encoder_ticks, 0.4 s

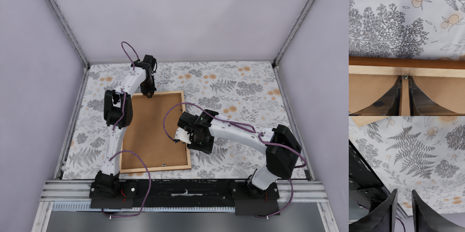R joints 55 93 70 -67 1 -20, 153 -104 105, -1 -1 -100, 97 -23 -1, 21. L joints -15 144 128 -60 -6 -22, 498 179 24, 26 4 -97, 14 -99 0, 7. Camera -158 19 959, 49 2 -87, 1 -100 -2
2675,3109,2849,1283,2055,1818,21,1876,3686,3509,1363,1979,1796,7

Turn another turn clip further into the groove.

2675,3109,2849,1283,2055,1818,21,1877,3701,3523,1358,1997,1864,0
